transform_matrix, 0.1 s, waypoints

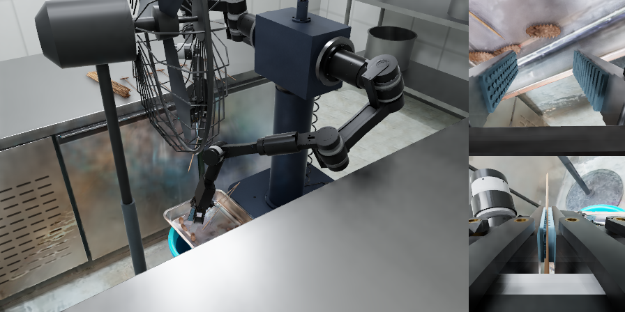R 417 -30 741, 40 68 -61, 31 -73 -61, 1. L 508 37 405, 33 -12 -93, 39 92 2, 54. Camera 1024 1099 1522, -46 -69 -56, -83 56 0
right matrix: 0.863 0.307 0.401 0.417 -0.058 -0.728 0.683 -0.030 0.502 -0.613 -0.610 0.741; gripper: 0.001
left matrix: -0.859 0.388 0.334 0.508 0.370 0.921 -0.120 0.037 -0.354 0.020 -0.935 0.405; gripper: 0.054

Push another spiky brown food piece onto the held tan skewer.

right matrix: 0.866 0.298 0.402 0.416 -0.059 -0.738 0.672 -0.029 0.497 -0.605 -0.622 0.741; gripper: 0.000
left matrix: -0.853 0.397 0.338 0.510 0.378 0.918 -0.123 0.034 -0.359 0.023 -0.933 0.397; gripper: 0.055
